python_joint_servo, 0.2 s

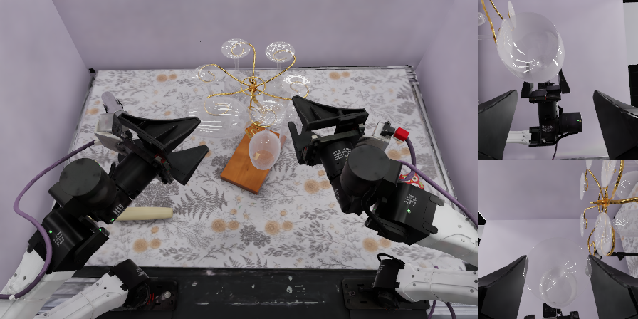R joints 63 55 61 -8 51 92, 237 -71 418, 98 22 -1, -1 1 -100, 69. L joints -41 37 58 -18 -4 -90, 178 114 438, 79 -60 7, -5 4 100, 89. Camera -169 26 934, 52 2 -86, 0 -100 -3
right.servo_j([1.108, 0.958, 1.066, -0.138, 0.887, 1.611])
right.gripper.move(0.069)
left.servo_j([-0.723, 0.647, 1.015, -0.308, -0.070, -1.573])
left.gripper.move(0.089)

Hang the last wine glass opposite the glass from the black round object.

right.servo_j([1.109, 0.957, 1.063, -0.128, 0.876, 1.579])
right.gripper.move(0.055)
left.servo_j([-0.696, 0.622, 0.999, -0.397, -0.189, -1.492])
